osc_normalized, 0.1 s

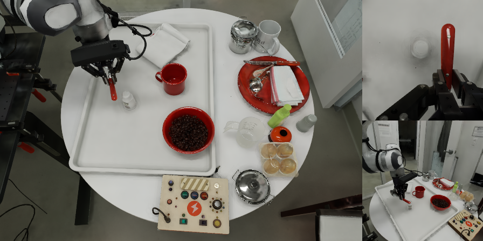R 443 40 114, 4 -20 -98, -98 -21 1, 13. Camera 643 -440 741, 2 45 -89, 100 -7 -1

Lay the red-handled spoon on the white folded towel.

[0.053, 0.064, 0.012, -0.004, -0.002, -0.043, 1.00]
